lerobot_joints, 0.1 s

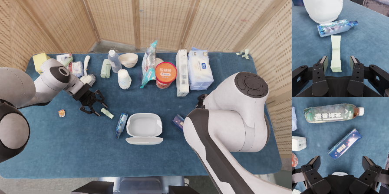R joints -1 -17 5 -151 2 134 39, 406 -230 209, 0 0 -100, -99 -13 0, 85. L joints 20 41 -6 -108 -30 103 110, 462 232 30, -45 -66 -60, -83 55 2, 46. Camera 253 -11 839, 34 1 -94, 6 -100 1
{"right_j1.pos": -1.4, "right_j2.pos": -17.0, "right_j3.pos": 4.7, "right_j4.pos": -151.2, "right_j5.pos": 1.6, "right_j6.pos": 134.1, "right_j7.pos": 39.1, "right_grip.pos": 100, "left_j1.pos": 19.6, "left_j2.pos": 40.6, "left_j3.pos": -6.2, "left_j4.pos": -108.4, "left_j5.pos": -29.6, "left_j6.pos": 103.2, "left_j7.pos": 110.4, "left_grip.pos": 54}

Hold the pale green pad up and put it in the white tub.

{"right_j1.pos": -1.4, "right_j2.pos": -17.0, "right_j3.pos": 4.7, "right_j4.pos": -151.2, "right_j5.pos": 1.6, "right_j6.pos": 134.1, "right_j7.pos": 39.1, "right_grip.pos": 100, "left_j1.pos": 19.6, "left_j2.pos": 40.4, "left_j3.pos": -6.4, "left_j4.pos": -109.7, "left_j5.pos": -31.2, "left_j6.pos": 105.7, "left_j7.pos": 111.3, "left_grip.pos": 7}
